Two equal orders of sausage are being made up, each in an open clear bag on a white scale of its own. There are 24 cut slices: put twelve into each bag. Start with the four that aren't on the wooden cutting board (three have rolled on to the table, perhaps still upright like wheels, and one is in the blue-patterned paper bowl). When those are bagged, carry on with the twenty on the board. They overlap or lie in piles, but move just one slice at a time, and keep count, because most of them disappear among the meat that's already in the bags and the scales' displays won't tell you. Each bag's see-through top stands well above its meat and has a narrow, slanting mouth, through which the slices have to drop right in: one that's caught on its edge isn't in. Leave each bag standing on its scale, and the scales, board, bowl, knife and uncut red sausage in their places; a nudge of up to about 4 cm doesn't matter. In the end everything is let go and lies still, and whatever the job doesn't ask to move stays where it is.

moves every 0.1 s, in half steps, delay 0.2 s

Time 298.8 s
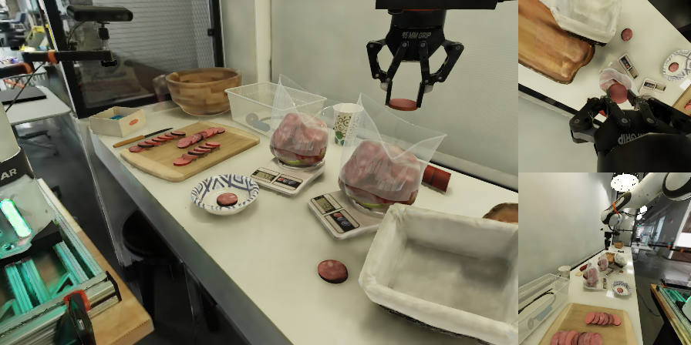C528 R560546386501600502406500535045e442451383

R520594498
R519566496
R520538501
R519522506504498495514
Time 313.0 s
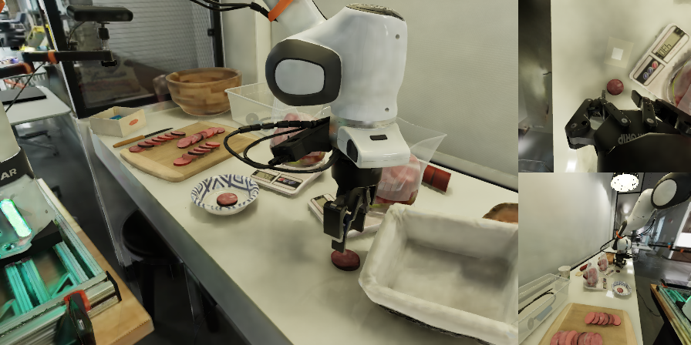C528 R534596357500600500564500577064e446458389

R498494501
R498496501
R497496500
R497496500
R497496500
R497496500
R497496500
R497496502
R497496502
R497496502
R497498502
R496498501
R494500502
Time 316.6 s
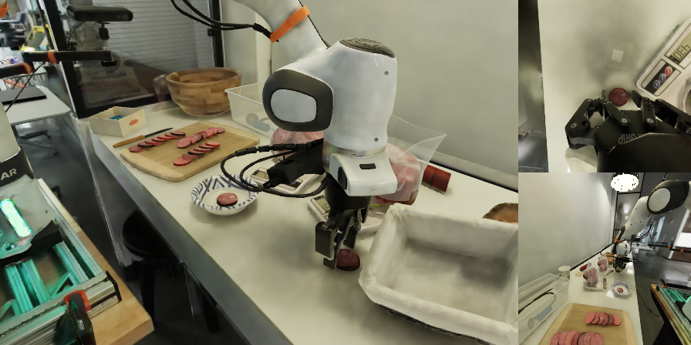C528 R531606358498600501565500576064e450463389

R515512494
R512510496
R508508497
R503506498
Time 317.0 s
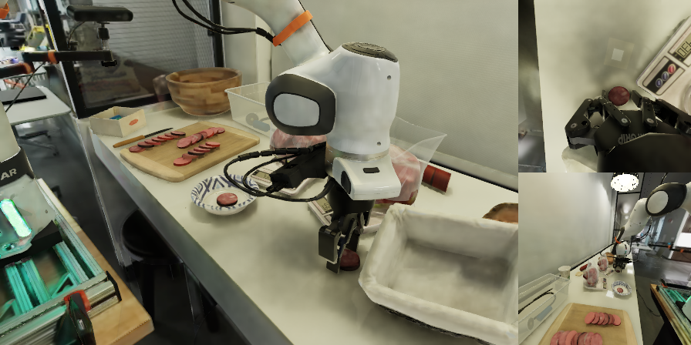C528 R533607358499600501565500576064e451464389

R499506498
R496506498
R496506498
R496506498
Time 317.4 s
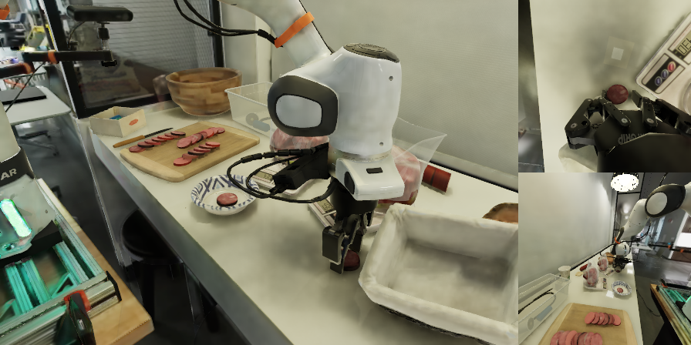C528 R534608357500600500564500577064e452465389

R496496498
R496488498
R496488498
R496488498
R496488498
R496488498
R496488498
R494490499
R494492502
R492494503
R492494503
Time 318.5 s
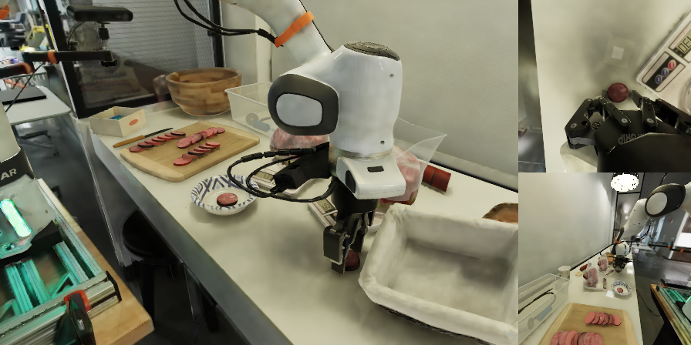C528 R535607357500600500564500577064e451465389

R491496501
R491496501
R491496501
R492496503
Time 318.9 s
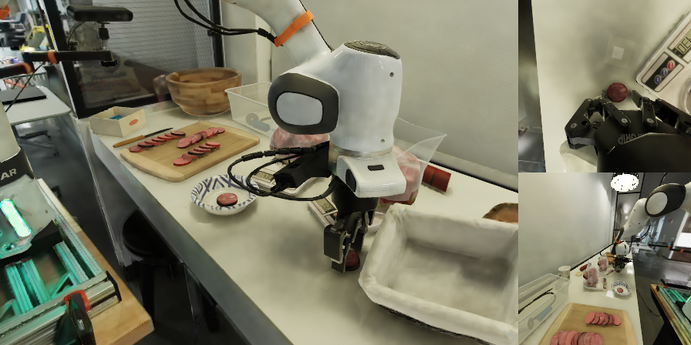C528 R535607357500600499564501577064e451465390

R494498502
R496498501
hold
hold
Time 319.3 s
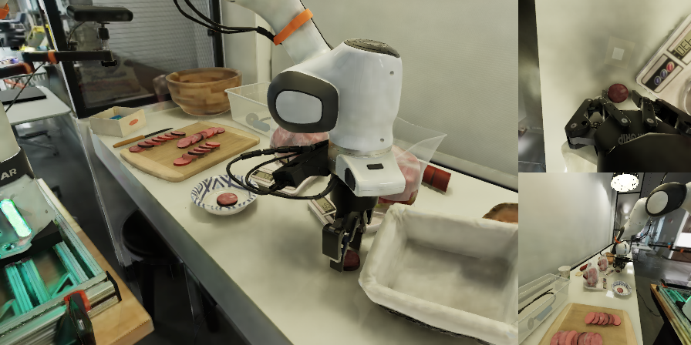C528 R534606357499600500564501577064e451464389

hold
hold
hold
R501502502500500497460
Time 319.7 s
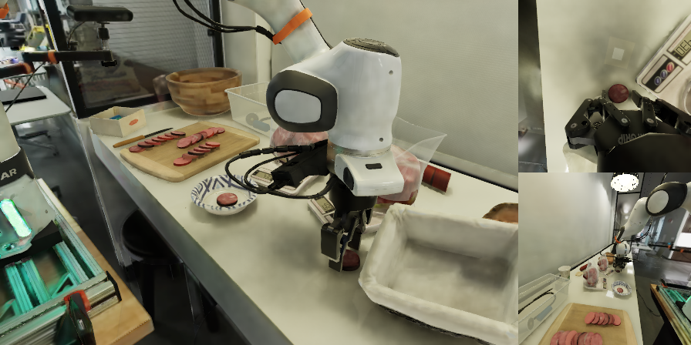C528 R533606357499600500564501577064e451464389

R501502502500500497460
R501480502500500497460
R504458502500500497460
R509416509500500497460
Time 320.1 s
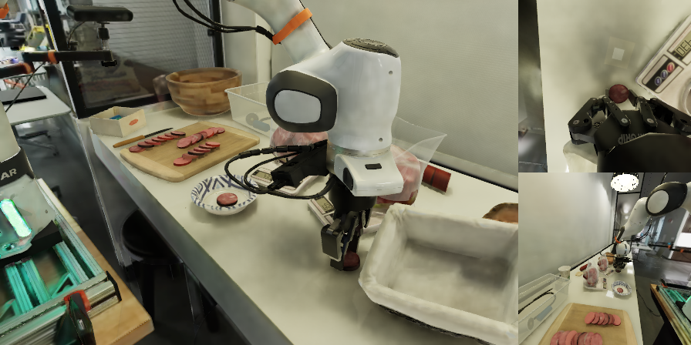C528 R533606357499600500564501577048e450464389

R512382514500500500460
R510386517500500500460
R509404520
R500444514
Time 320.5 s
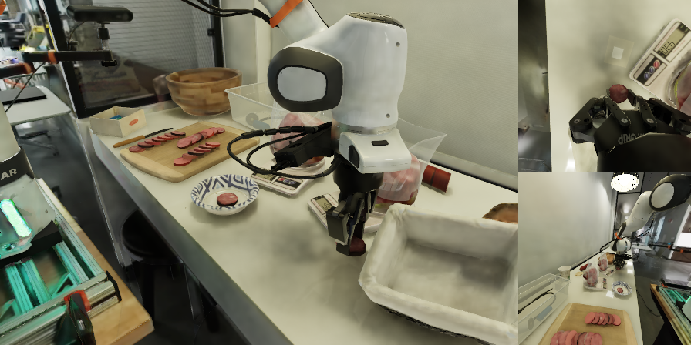C528 R536596358500600499564501577046e447459389

R496478505
R493498497
R494504495
R499502496
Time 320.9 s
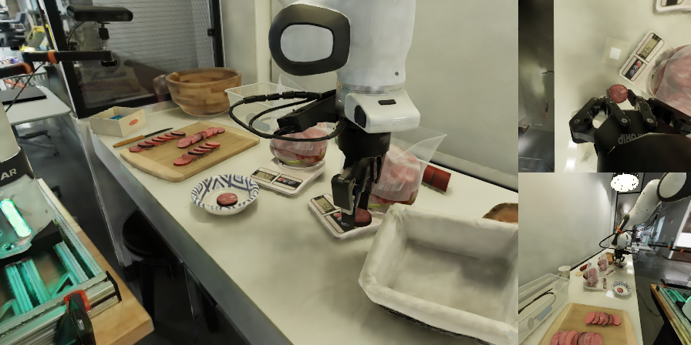C528 R537586361501600501564499577046e442453389

R502500496
R503500498
hold
hold
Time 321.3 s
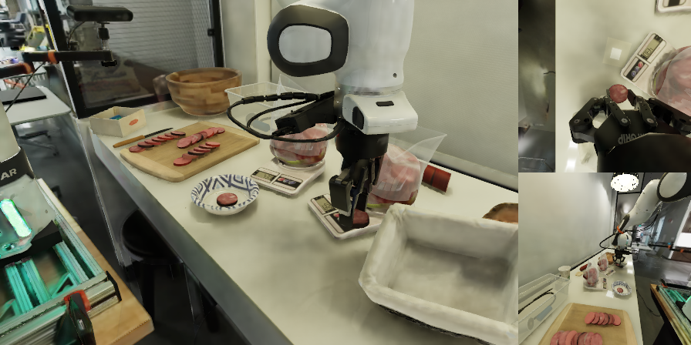C528 R536586360500600500564500577046e442453389

R503502498
R503504498
R503504498
R503504498
R504502499
R504500499
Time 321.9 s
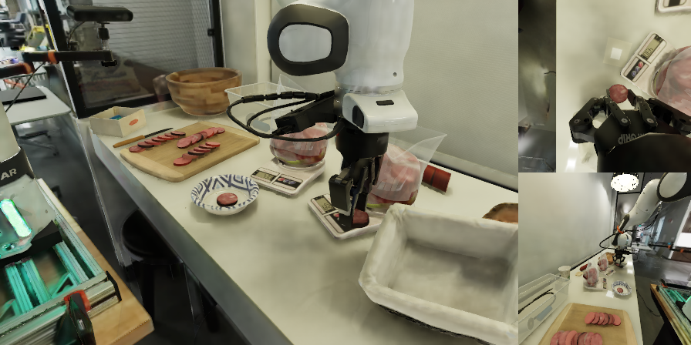C528 R536586360500600500564500577046e442453389

R504500499
R506498501
R506500501
R504500499
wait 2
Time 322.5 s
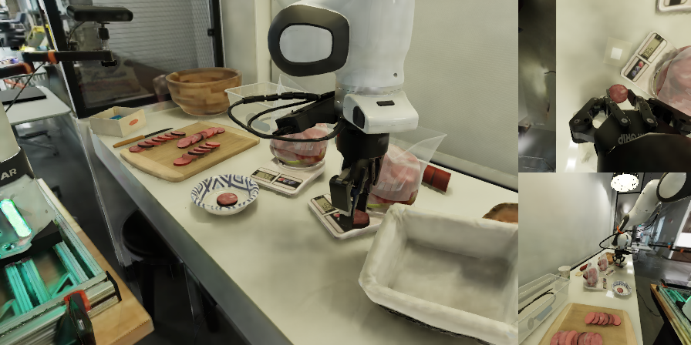C528 R536586360500600499564500577046e442454389

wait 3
R513464515501488502490
R525430529501474502490
R533414536503452500490
R532408541504434499490
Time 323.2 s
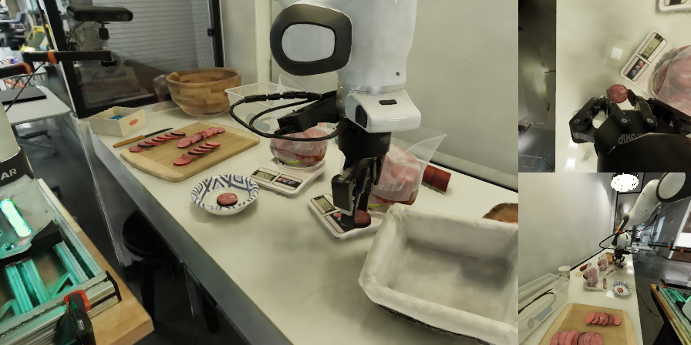C528 R537585360499600499562501578046e442454389

R523420535504424499490
R517434532504420499490
R513446532506416501490
R514452534506416501490
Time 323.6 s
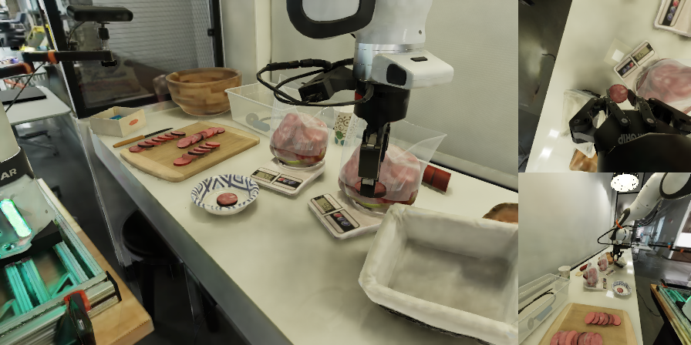C528 R542575364500600498542502591046e440451388

R517454532506414501490
R520452532506414501490
R521452534506414501490
R523450535506414501490
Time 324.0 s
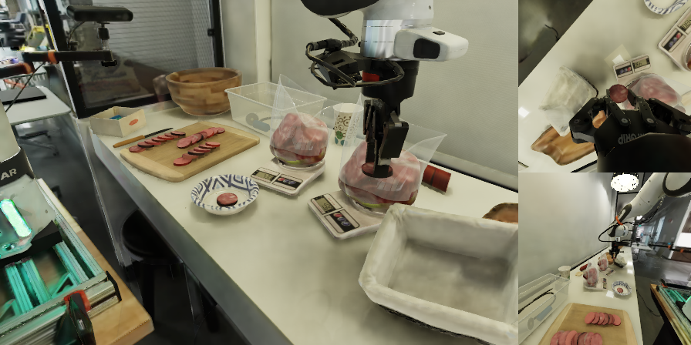C528 R546567369499600497498503600046e439450386

R524450537506414501490
R527448538507414500490
R530448540506414498490
R533448543504414499490
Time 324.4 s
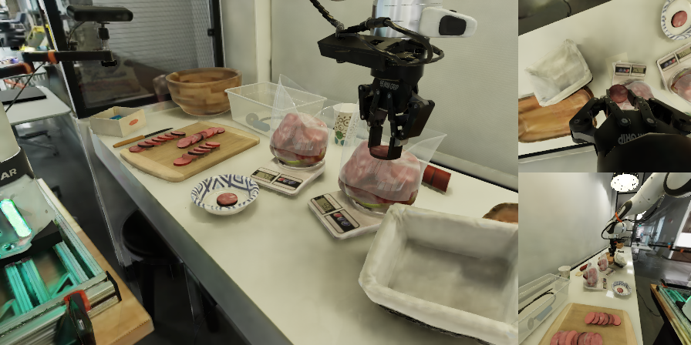C528 R549561373499600498459502591046e440449384

R541450552504414499490
R551454562504414499490
R565464572504420499490
R576478576503426500490
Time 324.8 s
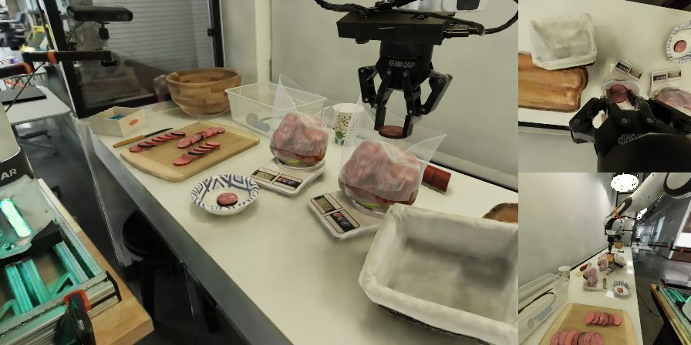C528 R553555377499600498430501571046e440450383

R569508564502448499490
R561534548500466500490
R537564521500480500490
R516582501503486500490
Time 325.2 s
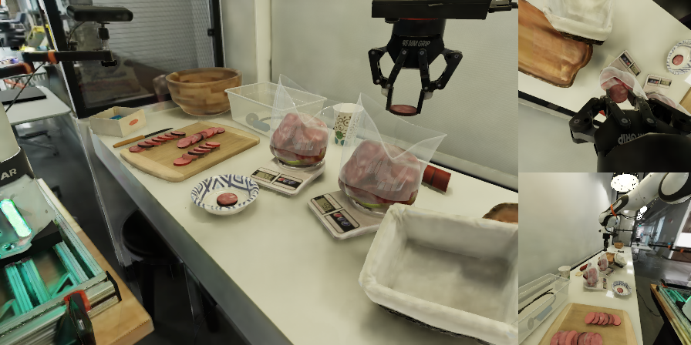C528 R561550388500600499410500543046e445454384

R508556494503490498490
R510522498505492497490
R510498507505492494514
R509488513507492493512
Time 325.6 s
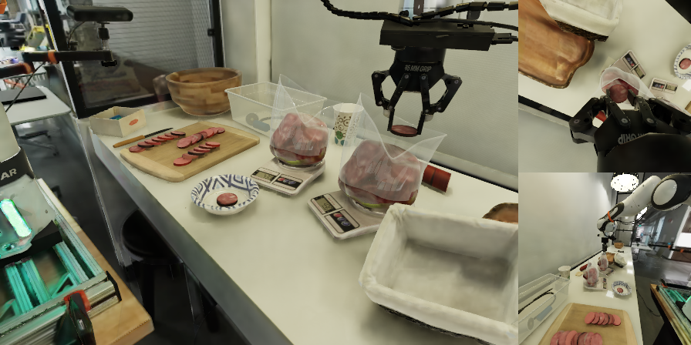C528 R563560388497600497408498539046e449460385

R509488516507492493512
R509490516505492494505
R506492515507492495500
R506492515507492495500
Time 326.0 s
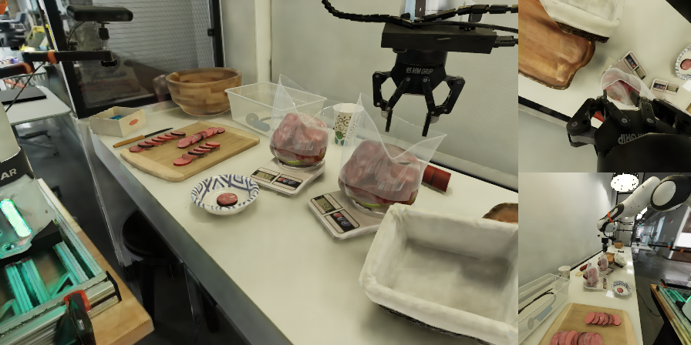C528 R563560387497600497408499539058e449460385

R505494514507494495500
R501496509505496497500
R498498504
R494502502
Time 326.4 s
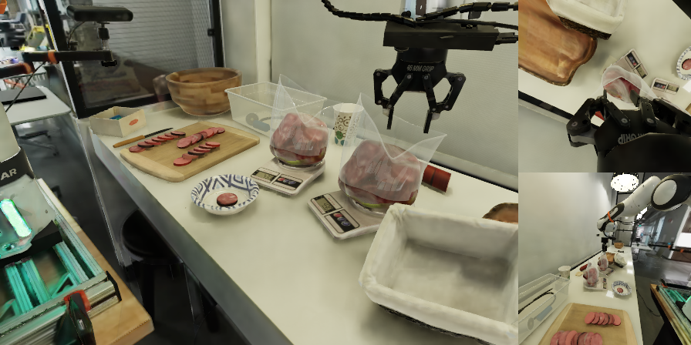C528 R564559389499600498407500537058e449460385

R494504502
R494504502
R496502501
hold
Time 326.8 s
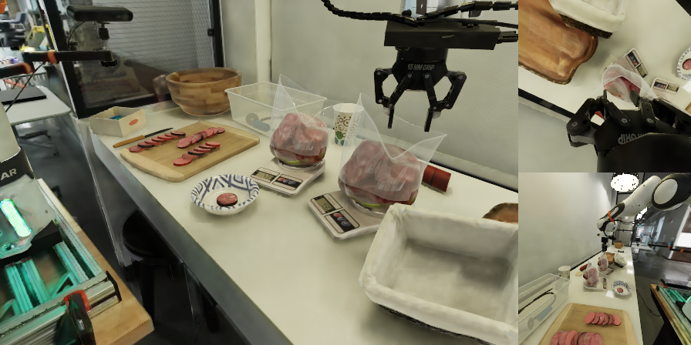C528 R564559389500600499407500536058e449460384

hold
hold
hold
hold
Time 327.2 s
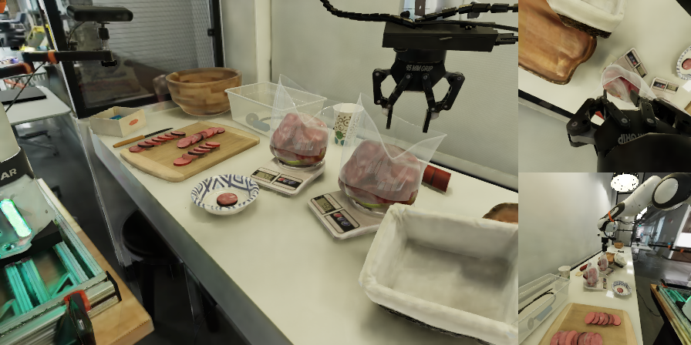C528 R564559389500600500407500536058e449459384

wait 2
R493458500
R487416499
R457400498
R423400495
R373448494
R334494490495500506500
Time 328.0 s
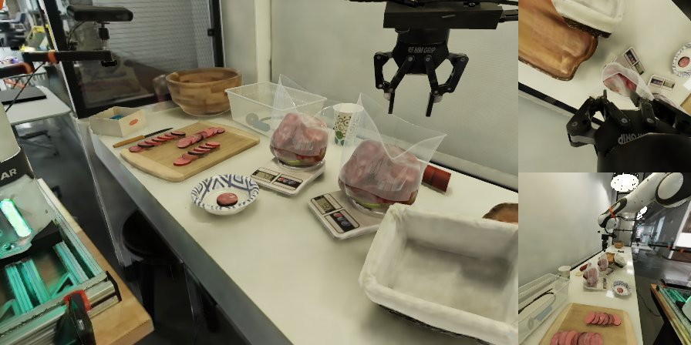C528 R563550390502600502407501536058e445455383

R307550497493500505500
R295586500494500502500
R297602507
R306602510494500499500
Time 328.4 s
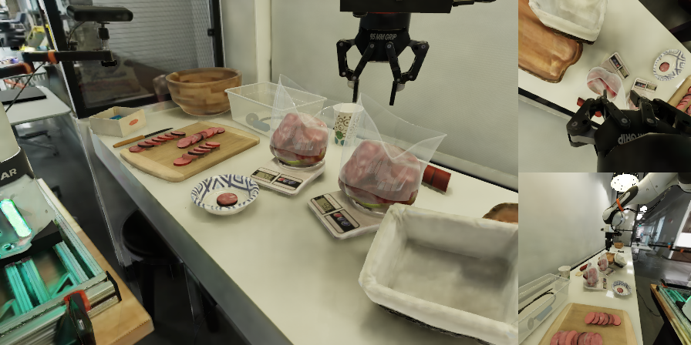C528 R544548391500600502406499534058e432443381

R321596516496498498505
R334590522496498498505
R345584531498498497506
R352582536
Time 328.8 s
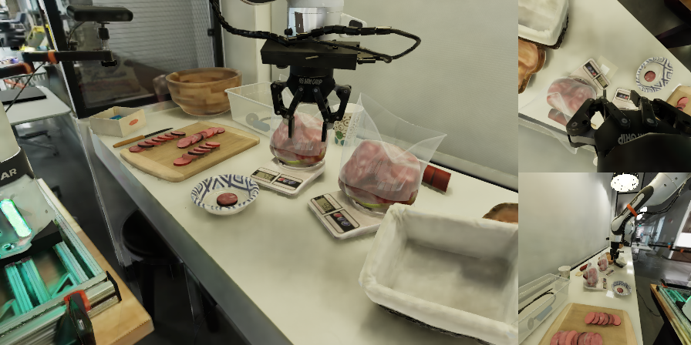C528 R517566394498600501405498532062e420435379

R357580544498498497505
R361580549
R374578550498500497500
R385578549498500497500
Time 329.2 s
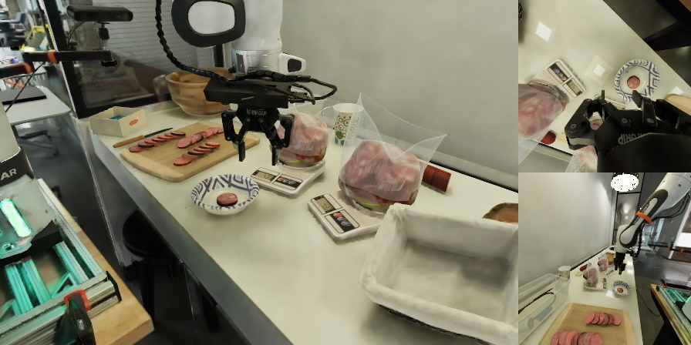C528 R493581400498600501404498529068e415433379

R422570535
R457568523
R502540506499506498500
R534516496499506498500
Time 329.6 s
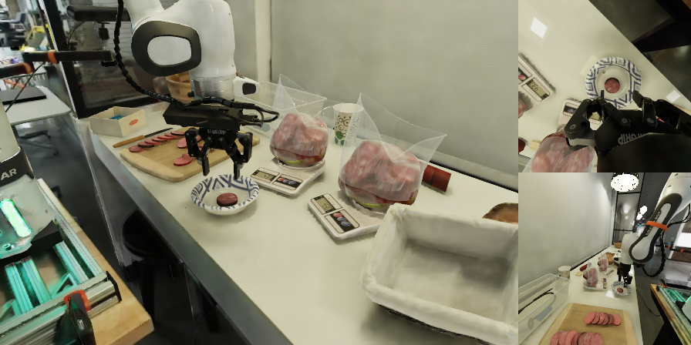C528 R474592407499600500403499526069e414433383

R541502493
R542496497
R536498499
R530500501
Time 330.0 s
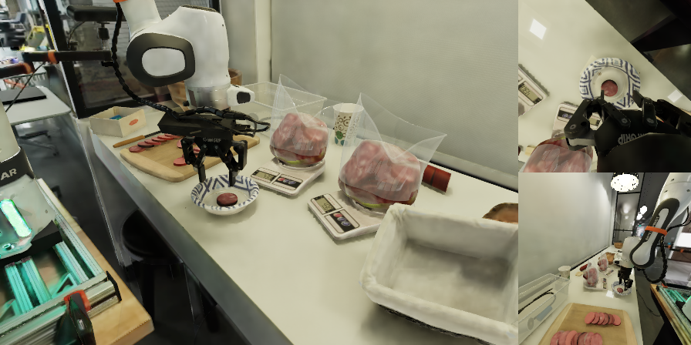C528 R473595407500600500404500527069e417435385

R527502500
R527502500
R523502498
R515504497
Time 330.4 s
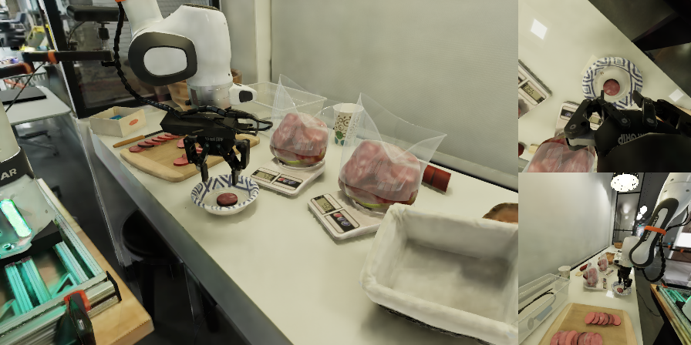C528 R475595407501600501404501528069e417435385

R505506497
R499504498
hold
hold
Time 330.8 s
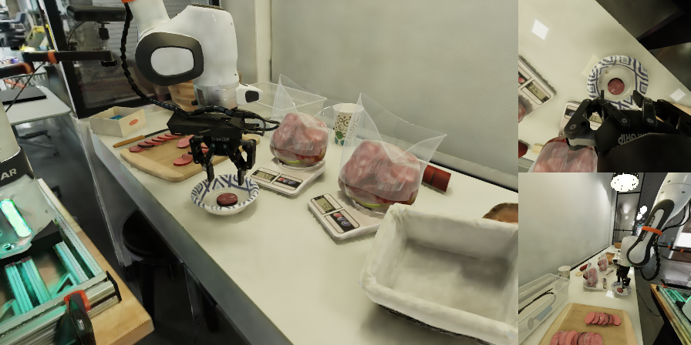C528 R478595407501600500404501528069e418435385

R497498502
R498496501
R498496501
R498496501
R498496501
R498496501
R498496501
R498496501
R498496501
R498496501
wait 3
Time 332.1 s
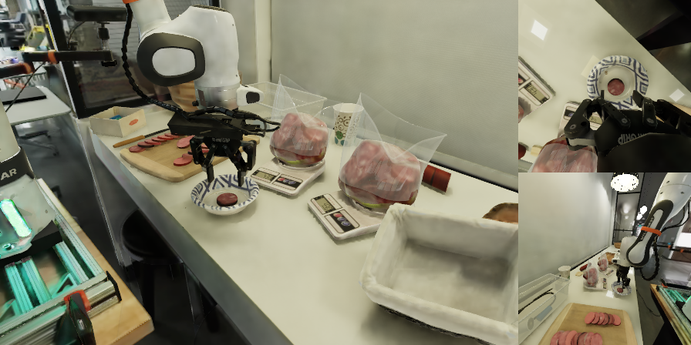C528 R478595407500600500404500528069e418436386

hold
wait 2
R496518498500494500500
R496534498500488500500
R499548498500486500500
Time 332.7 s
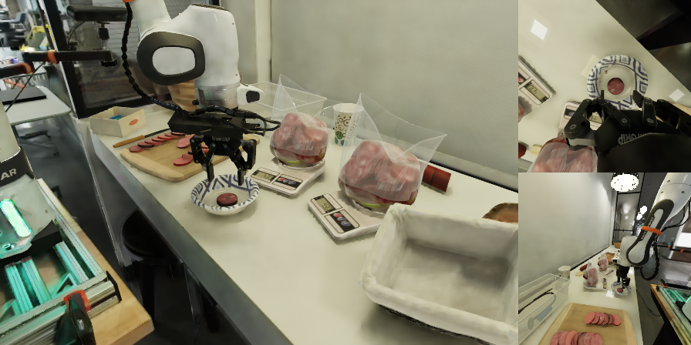C528 R478595407500600500404500528069e418436386

R502560499500486500500
R507560500500492497500
R513558501
R515546504
